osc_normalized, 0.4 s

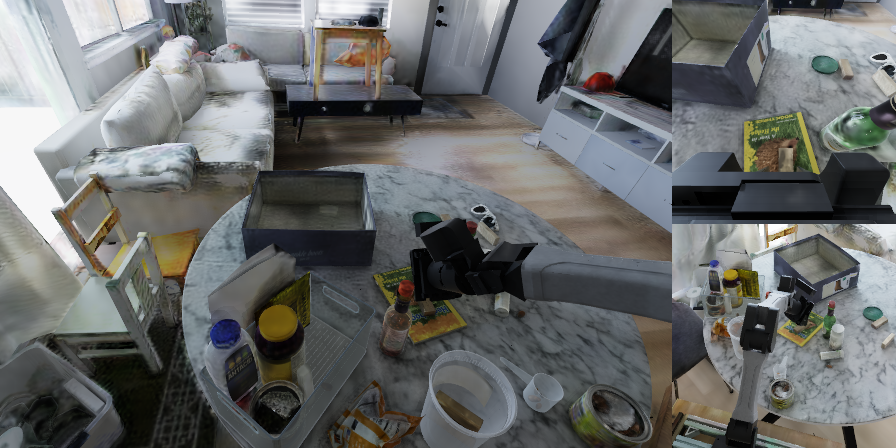R 579 -24 45, 61 -39 -69, -54 -84 1, 41. Camera 378 444 583, 57 -55 -62, -66 -75 5

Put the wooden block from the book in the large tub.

[0.005, -0.004, -0.036, 0.000, 0.000, 0.000, -0.11]
